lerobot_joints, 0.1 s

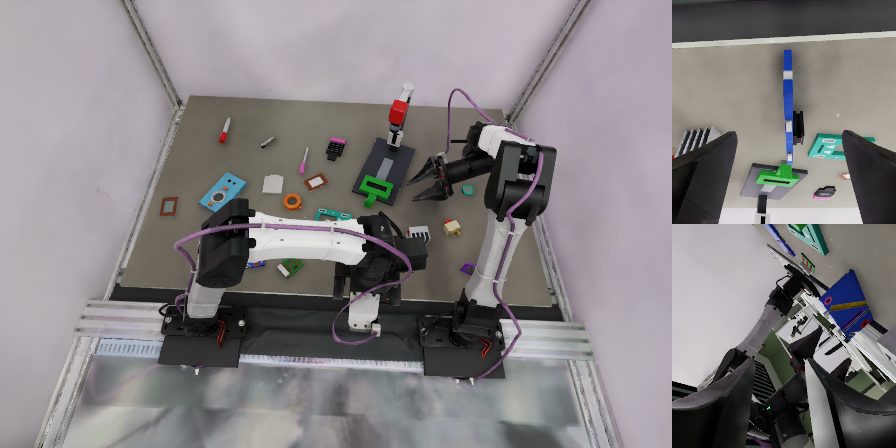R joints -7 127 95 -87 -61 4, 330 -193 133, -14 90 -41, -57 -41 -71, 41. L joints -80 114 95 -70 -1 102, 107 -70 100, 2 0 -100, 3 100 0, 87. Camera -192 -1 869, 49 1 -87, 4 -100 2
{"right_j1.pos": -6.7, "right_j2.pos": 127.4, "right_j3.pos": 94.6, "right_j4.pos": -86.9, "right_j5.pos": -61.1, "right_j6.pos": 4.4, "right_grip.pos": 47, "left_j1.pos": -80.0, "left_j2.pos": 114.3, "left_j3.pos": 94.8, "left_j4.pos": -70.3, "left_j5.pos": -1.2, "left_j6.pos": 101.5, "left_grip.pos": 99}

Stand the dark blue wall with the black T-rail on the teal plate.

{"right_j1.pos": -6.7, "right_j2.pos": 127.4, "right_j3.pos": 94.6, "right_j4.pos": -86.9, "right_j5.pos": -61.1, "right_j6.pos": 4.4, "right_grip.pos": 46, "left_j1.pos": -79.6, "left_j2.pos": 114.8, "left_j3.pos": 92.1, "left_j4.pos": -67.0, "left_j5.pos": -0.9, "left_j6.pos": 101.9, "left_grip.pos": 54}
